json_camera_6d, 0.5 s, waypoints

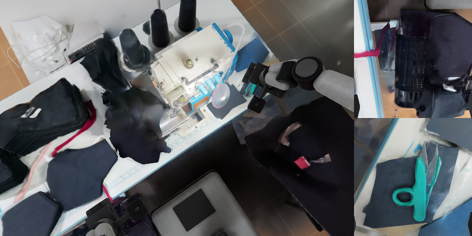R 288 -116 800, 10 5 99, -90 -42 11, 89. L -173 296 656, 1 24 97, 55 81 -21, 89. Camera 842, 0 -22 -98
{"right": {"position": [0.288, -0.116, 0.800], "rotation": [-0.426, 0.905, -0.004, -0.899, -0.423, 0.115], "gripper": 0.089}, "left": {"position": [-0.173, 0.296, 0.656], "rotation": [0.834, -0.536, 0.129, 0.552, 0.808, -0.208], "gripper": 0.089}}

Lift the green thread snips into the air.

{"right": {"position": [0.284, -0.125, 0.806], "rotation": [-0.414, 0.910, 0.001, -0.905, -0.412, 0.108], "gripper": 0.089}, "left": {"position": [-0.173, 0.296, 0.656], "rotation": [0.834, -0.536, 0.129, 0.552, 0.808, -0.208], "gripper": 0.089}}
